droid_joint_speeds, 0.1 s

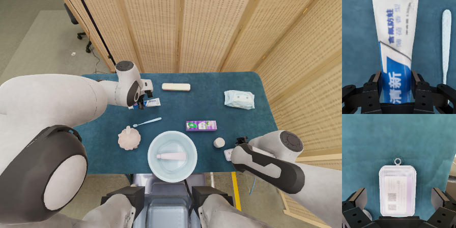R joints -18 -9 -12 -173 -7 164 11, 270 -395 66, 0 0 -100, -98 -19 0, 85. L joints -10 22 1 -124 0 145 23, 560 158 79, 0 0 -100, -97 -22 0, 36. Camera 189 -21 803, 39 0 -92, 0 -100 0

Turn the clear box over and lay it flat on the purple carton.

[0.19, 0.48, -0.03, 0.05, 0.49, 0.43, -0.33, 0.00, -0.33, -0.59, -0.01, -0.67, 0.01, 0.10, -0.67, 0.99]
